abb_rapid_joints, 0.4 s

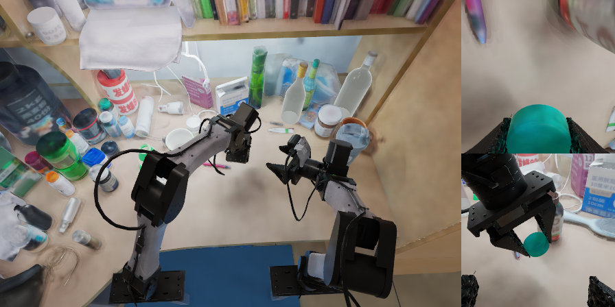R joints -15 79 35 3 -63 -34, 330 -163 154, 56 77 -31, 79 -61 -7, 76. L joints -37 123 100 -47 2 -113, 395 -69 75, 25 -23 -94, 93 -21 30, 39. Camera -88 -14 897, 51 -1 -86, -4 -100 -1
T_ROB_R: MoveAbsJ [-15.0,79.3,34.7,2.7,-62.8,-34.4], vmax, fine, tool0;
T_ROB_R: g_MoveTo 75.6;
T_ROB_L: MoveAbsJ [-36.6,123.4,99.8,-46.8,1.6,-113.3], vmax, fine, tool0;
T_ROB_L: g_MoveTo 38.7;

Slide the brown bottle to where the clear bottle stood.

T_ROB_R: MoveAbsJ [-14.9,79.1,34.2,1.9,-62.8,-34.9], vmax, fine, tool0;
T_ROB_R: g_MoveTo 75.8;
T_ROB_L: MoveAbsJ [-37.1,127.1,95.4,-37.1,0.1,-112.1], vmax, fine, tool0;
T_ROB_L: g_MoveTo 22.6;
